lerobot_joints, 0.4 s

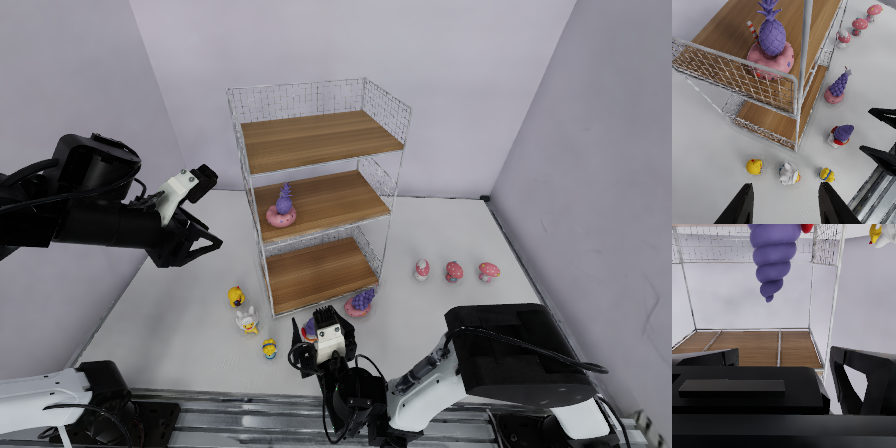R joints 90 129 57 79 68 -6, 155 54 147, 92 38 3, -38 92 1, 73. L joints -41 52 70 -59 2 2, 193 229 321, 56 -50 -66, -69 -72 -4, 41. Camera -162 16 672, 75 0 -66, 3 -100 2
{"right_j1.pos": 89.6, "right_j2.pos": 128.7, "right_j3.pos": 56.9, "right_j4.pos": 78.9, "right_j5.pos": 67.6, "right_j6.pos": -6.0, "right_grip.pos": 75, "left_j1.pos": -41.2, "left_j2.pos": 51.6, "left_j3.pos": 70.4, "left_j4.pos": -59.3, "left_j5.pos": 1.8, "left_j6.pos": 2.4, "left_grip.pos": 42}

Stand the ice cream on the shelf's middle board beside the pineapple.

{"right_j1.pos": 93.0, "right_j2.pos": 134.6, "right_j3.pos": 54.4, "right_j4.pos": 83.8, "right_j5.pos": 72.8, "right_j6.pos": -3.5, "right_grip.pos": 76, "left_j1.pos": -41.2, "left_j2.pos": 51.6, "left_j3.pos": 70.4, "left_j4.pos": -59.3, "left_j5.pos": 1.8, "left_j6.pos": 2.4, "left_grip.pos": 43}
